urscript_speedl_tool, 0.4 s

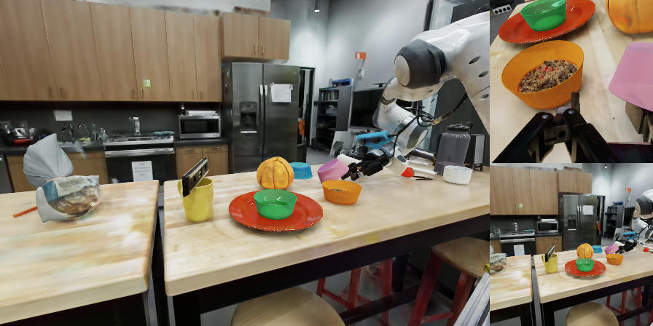R 372 253 793, -86 37 -35, -27 23 93, 50. Camera 299, 0 24 97, 100 1 0

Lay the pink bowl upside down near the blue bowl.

speedl(in_tool([-0.058, 0.013, -0.029, -0.04, -0.26, -0.47]), a=5)
rq_move(110)
